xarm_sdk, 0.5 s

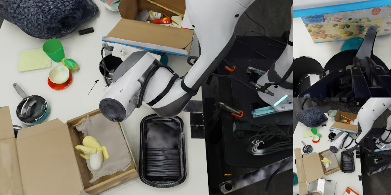R 494 0 132, -16 -79 -59, -97 25 -8, 15. Camera 438 498 854, 6 -46 -89, -100 -7 -3
arm.set_servo_cartesian([493.7, 0.1, 132.3, -172.7, -53.4, -110.3])
arm.set_gripper_position(140)

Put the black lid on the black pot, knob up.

arm.set_servo_cartesian([570.4, -19.0, 134.3, -177.7, -54.5, -99.3])
arm.set_gripper_position(0)
